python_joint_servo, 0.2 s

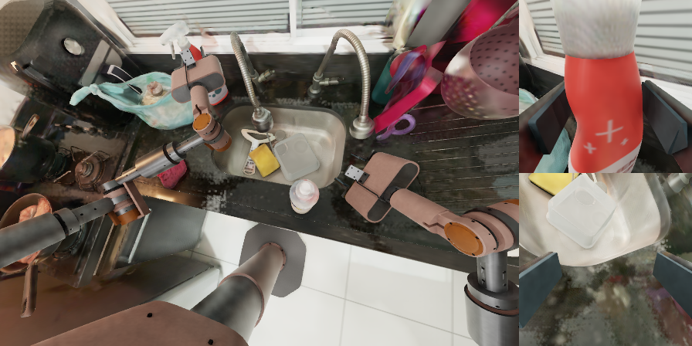R joints 118 -60 -108 -105 49 81 -46, 477 -260 206, 50 41 -77, 86 -35 37, 78. L joints -125 -97 148 -70 54 88 -83, 715 240 352, 85 50 -19, 50 -86 -1, 55. Camera 303 -149 752, 21 25 -95, 22 -96 -20
right.servo_j([2.066, -1.043, -1.886, -1.829, 0.862, 1.409, -0.804])
right.gripper.move(0.078)
left.servo_j([-2.173, -1.700, 2.576, -1.225, 0.937, 1.538, -1.457])
left.gripper.move(0.055)

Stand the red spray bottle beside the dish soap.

left.servo_j([-2.181, -1.695, 2.579, -1.263, 0.940, 1.555, -1.432])
left.gripper.move(0.032)
